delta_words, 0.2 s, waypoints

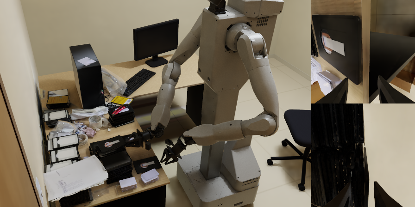R -166 1238 1393, -83 -1 -56, -1 -100 4, 30. L 50 1330 1332, -66 72 -20, 67 69 25, 39. Base. Head 0 50. Camera 1349, 0 56 83, 100 0 0

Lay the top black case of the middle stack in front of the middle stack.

R right 0 tipaway 0 L left 1 up 1 near 1 tipleft 1 open 1 B500500500 E500501
